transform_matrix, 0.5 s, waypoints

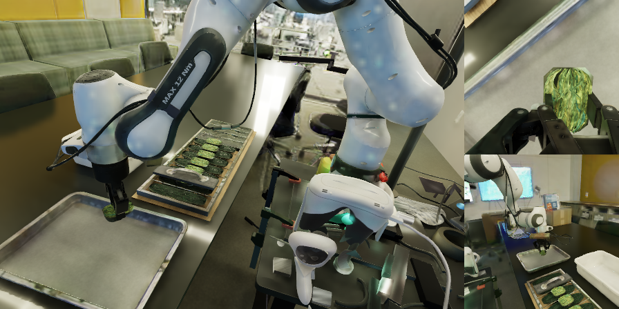R 532 343 99, 2 -5 -100, -85 52 -4, 39. Camera 123 716 586, 28 -82 -50, -92 -38 12
matrix: -0.524 -0.851 0.017 0.532 -0.851 0.523 -0.046 0.343 0.030 -0.039 -0.999 0.099; gripper: 0.039

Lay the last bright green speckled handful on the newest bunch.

matrix: -0.940 -0.340 0.008 0.501 -0.340 0.940 -0.005 0.197 -0.006 -0.008 -1.000 0.101; gripper: 0.000
